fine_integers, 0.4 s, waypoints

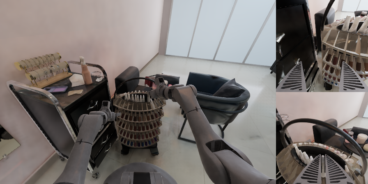R 611 -57 831, 78 35 -53, 39 -92 -3, 10. L 516 231 690, 77 2 -64, 1 -100 -1, 119. Base. Camera -115 23 1314, 83 1 -55, 1 -100 1
61134,-5715,83101,-25198,-4899,-13942,1013,51625,23128,69001,-28268,-41,-13320,11911,0,0,0

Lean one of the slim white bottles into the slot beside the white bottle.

59912,-6155,79285,-27240,-4759,-10674,398,51617,23129,68983,-28270,-41,-13315,11911,-14,0,-4
